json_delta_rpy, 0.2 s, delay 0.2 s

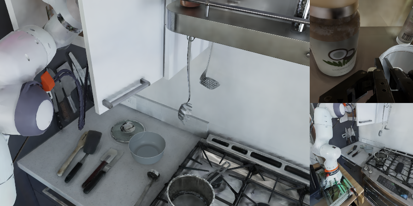R 753 304 620, 86 -9 -51, -4 -99 11, 9. Camera -26 -519 1048, 61 52 -60, 65 -76 0

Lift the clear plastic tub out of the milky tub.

{"arm": {"grip": 0.00}}
